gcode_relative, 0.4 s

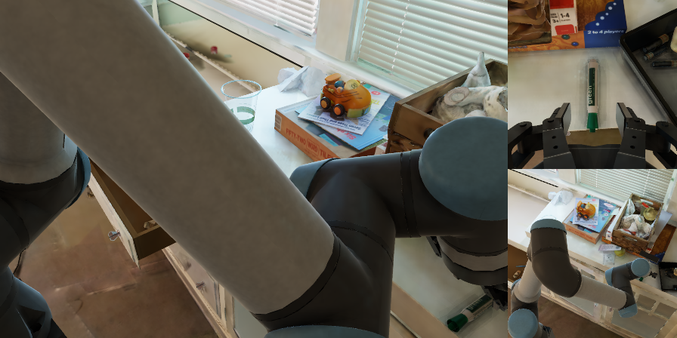R 447 -460 485, 48 -15 -87, -29 -96 1, 47. Camera 23 -450 908, 59 53 -61, 66 -75 0

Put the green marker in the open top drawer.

G91 G1 X9.3 Y-1.5 Z-15.7
